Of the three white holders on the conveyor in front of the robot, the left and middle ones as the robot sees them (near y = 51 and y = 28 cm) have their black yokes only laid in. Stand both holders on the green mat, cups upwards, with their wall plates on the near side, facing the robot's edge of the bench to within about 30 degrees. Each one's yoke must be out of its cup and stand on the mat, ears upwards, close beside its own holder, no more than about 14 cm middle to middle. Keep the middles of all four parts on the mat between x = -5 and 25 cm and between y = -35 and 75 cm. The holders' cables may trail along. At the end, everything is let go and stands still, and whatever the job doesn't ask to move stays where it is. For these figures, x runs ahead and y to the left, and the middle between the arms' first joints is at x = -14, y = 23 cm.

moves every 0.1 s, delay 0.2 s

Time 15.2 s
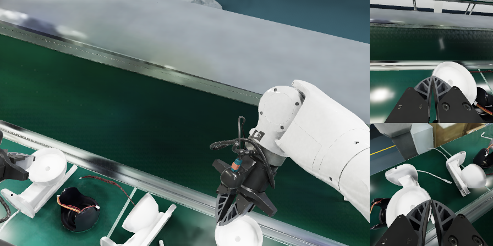C550 R516675328459579454433508574004e560594286 L413679369535569563591492459004e420657259

R499520498e486501507 L500512499e498499495
R504510501500500498538 L500507499499500499539e495499495
R502503501500500499538 L500505498499500500539
R500501501500500500527 L500503499500500500528
R500501500500500500508 L500503499500500500508
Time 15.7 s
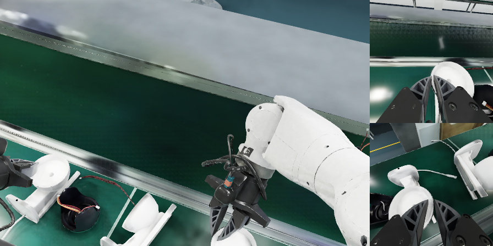C550 R516684327461579452430509571033e555596289 L413683369535569563591492459034e421657257

Re498496502 L500503499
Re498496502 L500503499
L500502499
hold
hold
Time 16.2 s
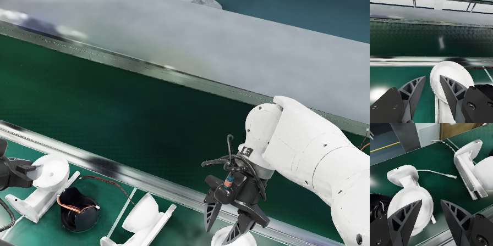C550 R516684327461579452430509571041e554595290 L413684369535569563591492459041e421657257

hold
R500484500 L502486506
R500469500 L505472511
R505457506 L506457515
R507453509e497463501 L505452515
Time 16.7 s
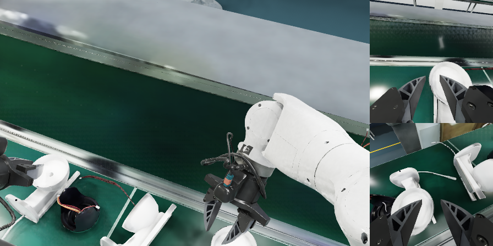C550 R516678327461579452430509571041e553590290 L414680370535570563591490460041e419657260

R509462513e477455508 L502457511
R516475513501500497500 L500464507
R516491508500500495500 L500478505
R510498503499499496500e489492502 L500490503
R504502499 L500497500
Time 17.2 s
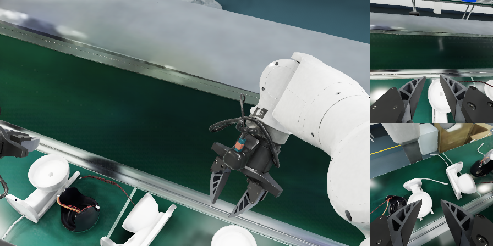C550 R519661332459579454431507572041e548575291 L416662375535569563591492458041e414657268

L500498500
L500498500
hold
hold
hold
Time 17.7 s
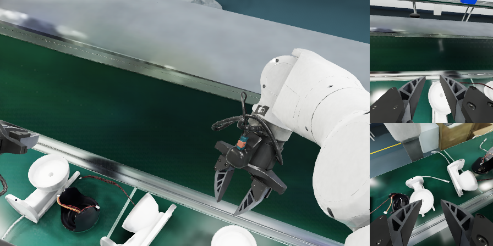C550 R520661332461579453431508572041e545573292 L416662375535569564591492458041e415657269

hold
hold
hold
hold
hold
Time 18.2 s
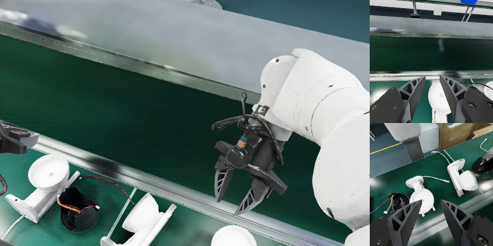C550 R520661332461579453431509571041e545573292 L416662375535569564591492459041e415657269

hold
hold
hold
hold
hold
